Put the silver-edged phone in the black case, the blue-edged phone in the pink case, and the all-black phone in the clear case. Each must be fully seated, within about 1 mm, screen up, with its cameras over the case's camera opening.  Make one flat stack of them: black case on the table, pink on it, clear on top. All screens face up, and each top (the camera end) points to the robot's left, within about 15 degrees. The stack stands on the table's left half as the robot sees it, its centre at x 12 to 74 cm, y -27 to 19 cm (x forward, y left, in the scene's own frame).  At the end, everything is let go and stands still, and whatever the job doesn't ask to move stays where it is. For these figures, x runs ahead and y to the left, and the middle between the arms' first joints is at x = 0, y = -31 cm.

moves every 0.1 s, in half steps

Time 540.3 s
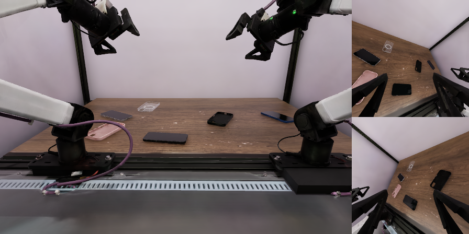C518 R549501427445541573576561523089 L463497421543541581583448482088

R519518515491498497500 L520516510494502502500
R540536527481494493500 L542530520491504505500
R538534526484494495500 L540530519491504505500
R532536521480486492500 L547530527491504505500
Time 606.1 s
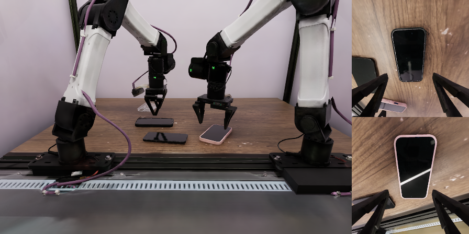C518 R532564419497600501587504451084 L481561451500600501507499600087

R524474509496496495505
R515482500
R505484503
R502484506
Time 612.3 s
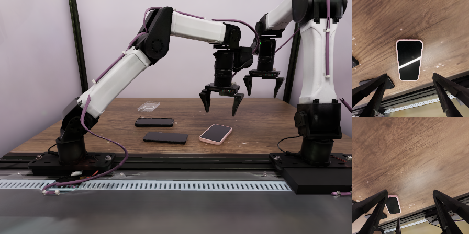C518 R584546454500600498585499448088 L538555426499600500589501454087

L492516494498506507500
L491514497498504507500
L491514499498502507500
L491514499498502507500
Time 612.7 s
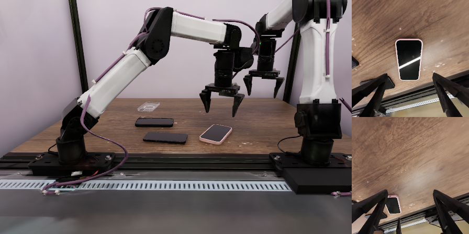C518 R584546454500600498585499448088 L538555425499600500588501453087

L493514498
L496510499
L498504501
hold
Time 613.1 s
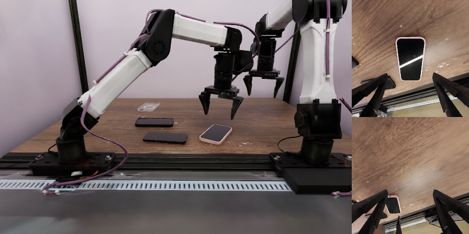C518 R584546454500600498585499448088 L537557425495600499588503452087

hold
hold
hold
hold
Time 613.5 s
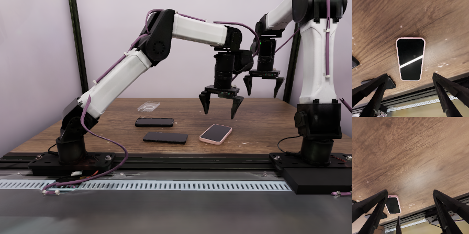C518 R584546454500600498585499448088 L537557425496600499588503452087

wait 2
L501524504
L503544510
L503548510
L502558508
L501554508
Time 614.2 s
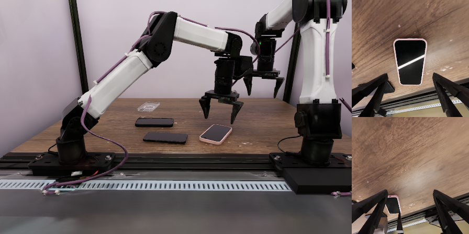C518 R584546454500600498585499448088 L538562426495600499588504452087

L501550508
L501538508
L502526508
L500518506
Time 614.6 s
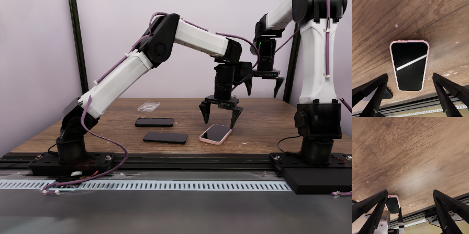C518 R584546454500600498585499448088 L538566426495600499588504452087

L497514505
L495514504
L495522504
L494526502
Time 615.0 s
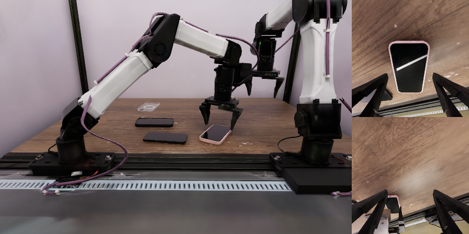C518 R584546454500600498585499448088 L538568426495600499588504452087

L497524503
L499524503
L501522504
L501524504
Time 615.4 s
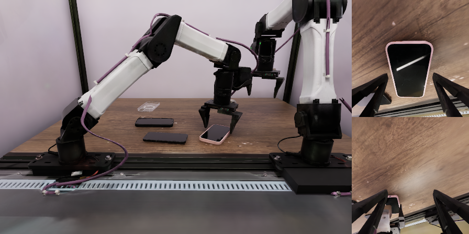C518 R584546454500600498585499448088 L538571426495600499588504452087

L501518502
L499514503
L499508503
L499504503
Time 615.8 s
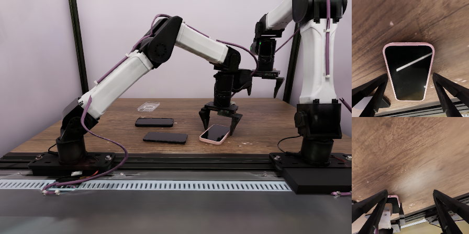C518 R584546454500600498585499448088 L538572426496600499588504452087

L498504501
L498504501
L498504501
hold
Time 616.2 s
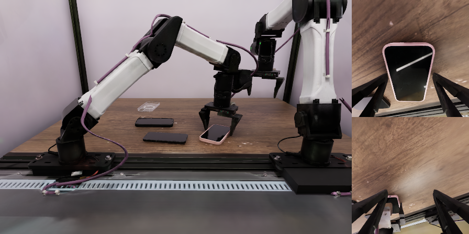C518 R584546454500600498585499448088 L538572426496600499588504452087

hold
L498502501500502500474
L498500501500502500474
L498500501500502500483
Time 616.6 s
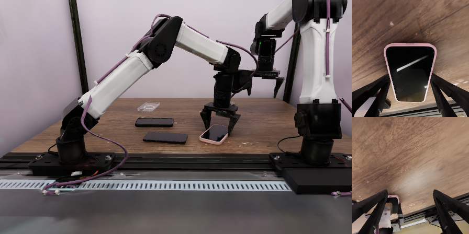C518 R584546454500600498585499448088 L538573426495600500587504452075

L500500500499500498487
L500500500499500498487
L500500500499500498487
L500484500
L500468500
L498438501
L499406503499502498490
L473398515501516497490
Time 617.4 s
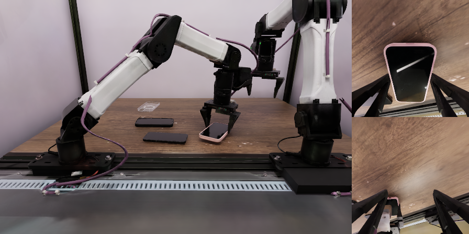C518 R584546454500600498585499448088 L537570426495600499587504451075

L449406525501528497490
L441434519500526500490
L430436525501532497490
L436434531503540491490
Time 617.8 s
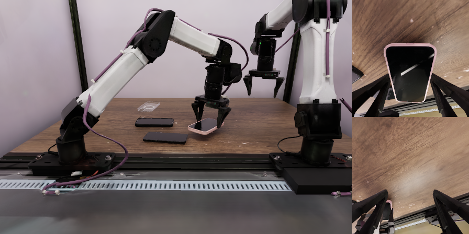C518 R584546454500600498585499448088 L528567430491599496580505440075

L451438524505536490490
L452438534508540487490
L450444541510544484490
L458450532508538487490
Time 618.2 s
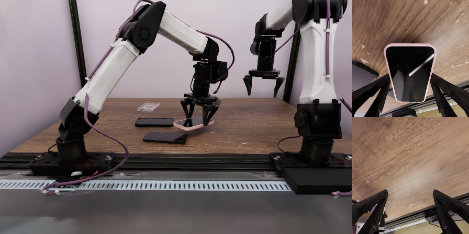C518 R584546454500600498585499448088 L517565433491599495568503427075

L451448537508540487490
L451448543510544486490
L460452532508538487490
L450450535509542489490
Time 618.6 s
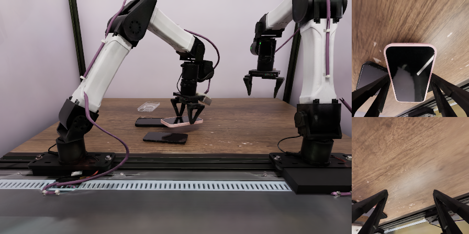C518 R584546454500600498585499448088 L508565437492600495555501416075

L446450541511546488490
L458454532509540489490
L449452537509542489490
L446454543511546488490
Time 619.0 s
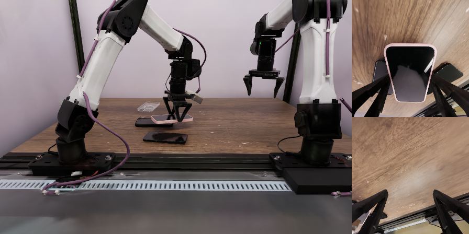C518 R584546454500600498585499448088 L498565442493600496539499408075

L455456531510540491490
L446456534510542491490
L447456538510544491490
L455458531510540491490
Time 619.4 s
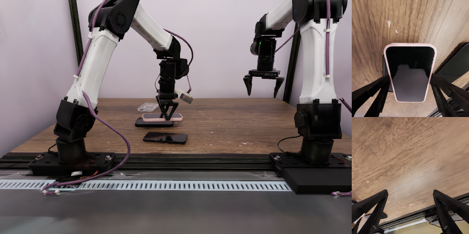C518 R584546454500600498585499448088 L489565446494600496521498402075

L456458533510538493490
L464460531510534493490
L467462528510532493490
L470462524510528493490
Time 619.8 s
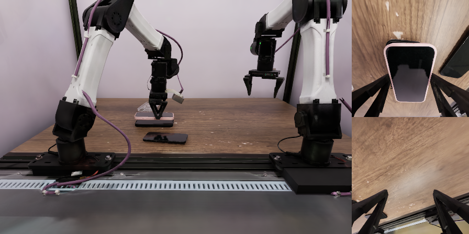C518 R584546454500600498585499448088 L481565449495600496506497400075

L481460521510520493490
L493466517510514493490
L502472514510510493490
L504476511510506493490
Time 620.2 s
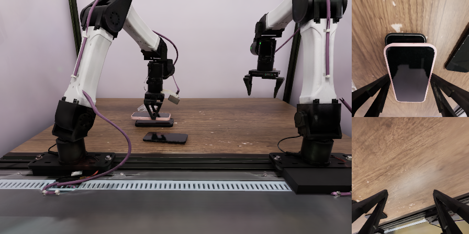C518 R584546454500600498585499448088 L479566450495600497499497400075

L504480511510504493490
L502480512510502493490
L504482513510502493490
L504478513510502493490
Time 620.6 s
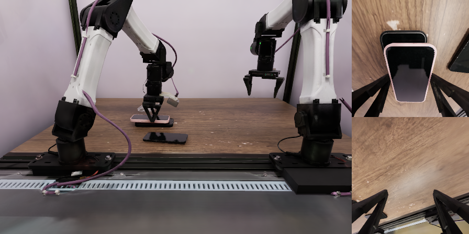C518 R584546454500600498585499448088 L478569450495600497497497400075

L507472515510500493490
L509470514508500493490
L508468512509498495490
L507468510509498495490
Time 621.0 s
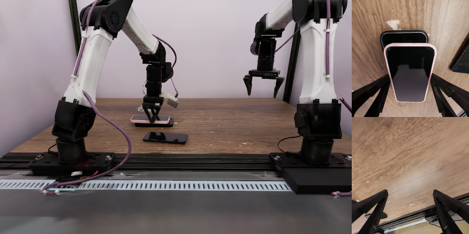C518 R584546454500600498585499448088 L478569450496600498496498400075

L507468510507498496490
L507468510507498496490
L507470510507498496490
L505476509505498496490
L504484507
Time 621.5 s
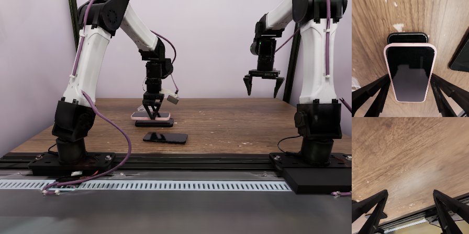C518 R584546454500600498585499448088 L479565452498600501496501400075

L503494503
hold
hold
hold
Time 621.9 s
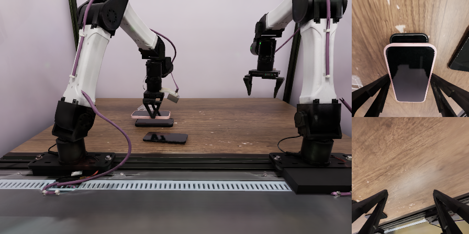C518 R584546454500600498585499448088 L479565452498600502496501400075

hold
hold
L509508501
L515512501
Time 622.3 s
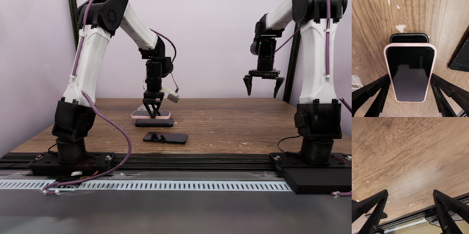C518 R584546454500600498585499448088 L479565452498600502497502400075

L520516502498498501490
L520522502
L519524500
L515534495
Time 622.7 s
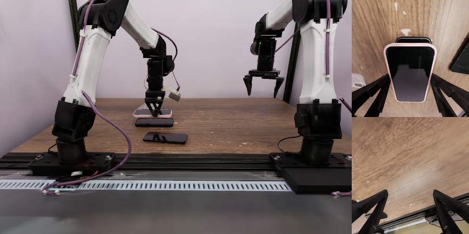C518 R584546454500600498585499448088 L480564453499600503499503400075

L510540493
L508540493
L506538494
L506536492
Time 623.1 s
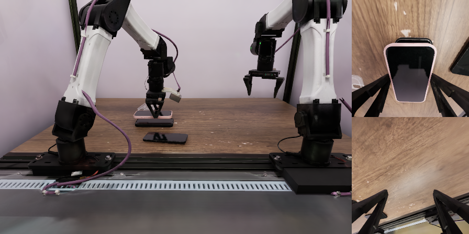C518 R584546454500600498585499448088 L481565453498600503499503400075

L505534490495502504490
L505534490495502504490
L505534488495502504490
L505534488495504504490
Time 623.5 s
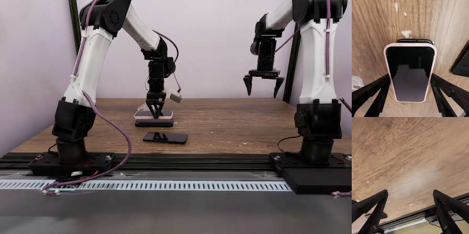C518 R584546454500600498585499448088 L481566454499600503499503400075

L503532489495502504490
L499522490
L496510495
hold
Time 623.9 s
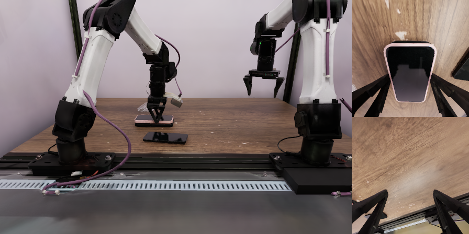C518 R584546454500600498585499448088 L482569452497600501498501400075

hold
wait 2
L497498499500500500514
L497498499500500500514
L497498499500500500512
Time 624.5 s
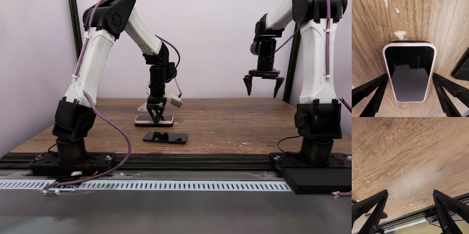C518 R584546454500600498585499448088 L482570452497600500498500400087

hold
L499496503
L499496503
L501482502
L501470502
L501446502
L501420504
L499400523504490494500
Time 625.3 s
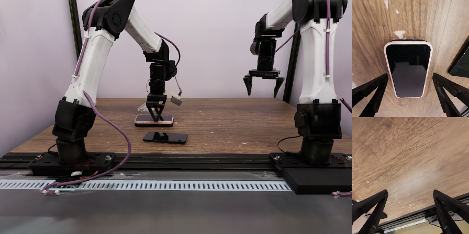C518 R584546454500600498585499448088 L482566452497600500498500400087

L493392538506478492500
L485414551503464489500
L476440556500452485500
L476464556496448482500
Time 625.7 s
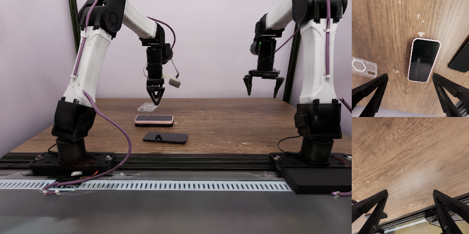C518 R584546454500600498585499448088 L479552461502600506514506401087

L480482557494446483500
L486496559494446481500
L486498561496446480500
L487500563500444479500
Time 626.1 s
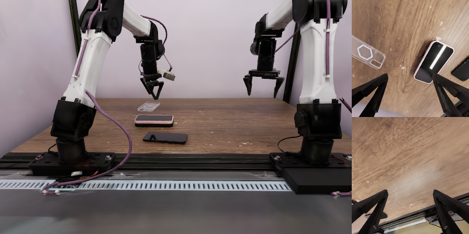C518 R584546454500600498585499448088 L475550471507599508540504408087

L489498569502444480500
L490504573505444482500
L492508580507444481500
L490514581508444480500
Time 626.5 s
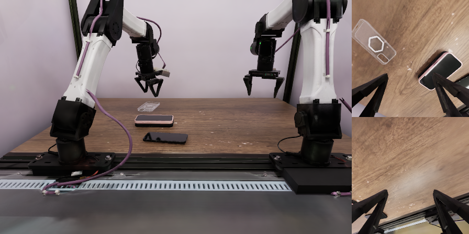C518 R584546454500600498585499448088 L472550478510599511560503420087

L490516585513442481500
L488520588515442482500
L488522592517442482500
L487526597520442483500
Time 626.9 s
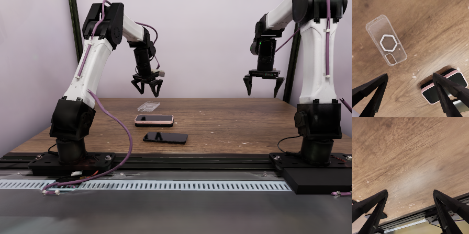C518 R584546454500600498585499448088 L469553489512597519581502442087

L485526595519446488500
L488518580518456490500
L490512573517462493500
L489508563517466494500
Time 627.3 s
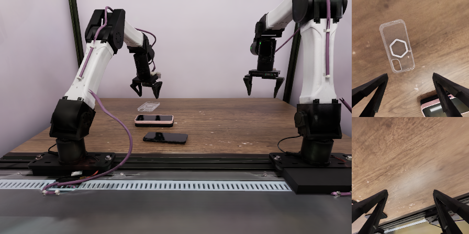C518 R584546454500600498585499448088 L467557497511596526591501460087

L488508561516470497500
L487510557514474498500
L487510552512478498500
L488508548512480498500
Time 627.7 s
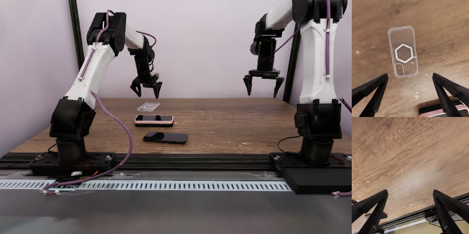C518 R584546454500600498585499448088 L466558501509595530595501469087

L489506544512482498500
L489506544512482498500
L489506545512482498500
L490506541512486498500
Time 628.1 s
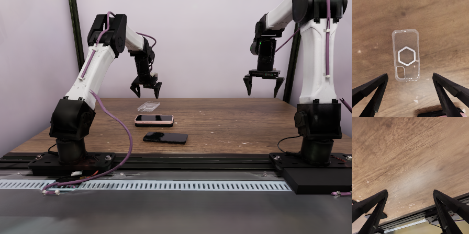C518 R584546454500600498585499448088 L465560504507594533597501477087

L493504536510490499500
L495500529508494499500
L494502527508496499500
L495502525506496500500
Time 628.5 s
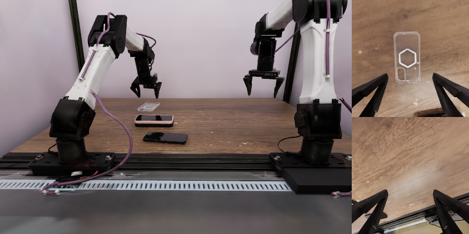C518 R584546454500600498585499448088 L465560505507594534598501479087

L495502525507496502500
L494502521506496500500
L496500514
L498498507
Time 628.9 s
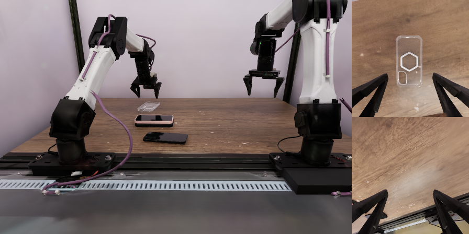C518 R584546454500600498585499448088 L464560508506593537598501480087

hold
hold
hold
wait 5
L503512516
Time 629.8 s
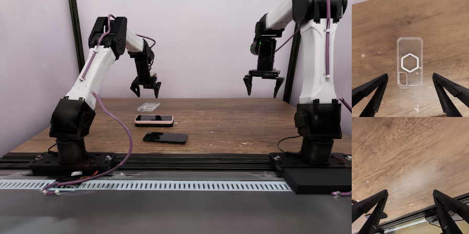C518 R584546454500600498585499448088 L464560508506592538598501481087

L505524536
L507536546
L503546537496502501500
L500546519492502502500
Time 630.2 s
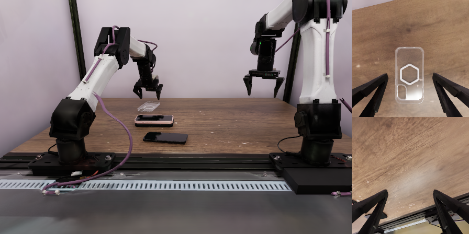C518 R584546454500600498585499448088 L466565516506592539598501481087

L496526508494502502500
L495518504
L494516496
L492520496
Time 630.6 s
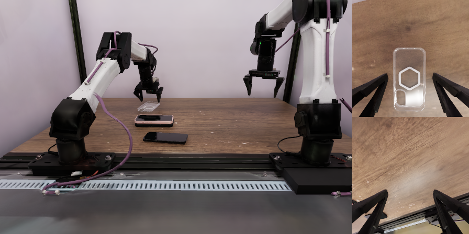C518 R584546454500600498585499448088 L466568517506592538598501481087

L494522496
L494524496
L495522497
L495524497
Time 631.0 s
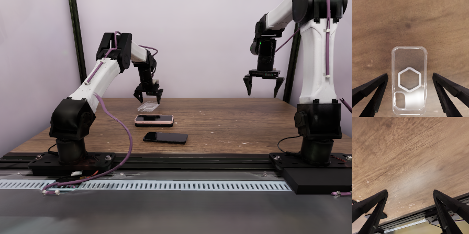C518 R584546454500600498585499448088 L466570516506592538598502481087

L495526497
L495520497
L496514499
L495512497
